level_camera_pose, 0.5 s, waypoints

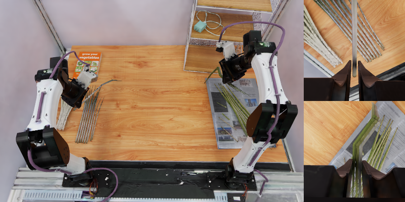R 309 762 550, -35 88 33, 78 8 62, 13. L -330 797 451, 16 95 26, 77 4 -64, 6. Camera 960, -2 86 50, 100 2 0
R577691388465588533578508562013 L417699363516595526577504436006

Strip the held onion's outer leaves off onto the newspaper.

R592694384486587548596501526011 L404701354501593536598507479004
